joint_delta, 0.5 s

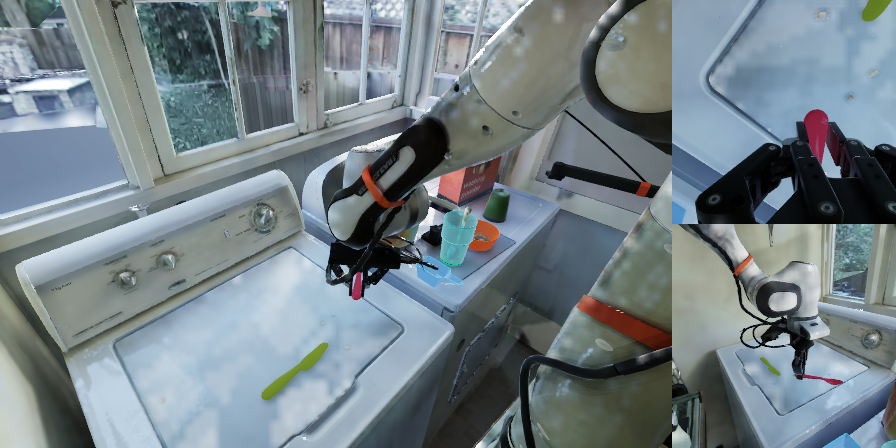R joints 8 -4 -8 -149 4 145 39, 432 3 78, -2 5 -100, 69 73 2, 24. Camera 1 393 652, 66 -50 -56, -61 -80 0

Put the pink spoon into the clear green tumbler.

R482503487604412306413477
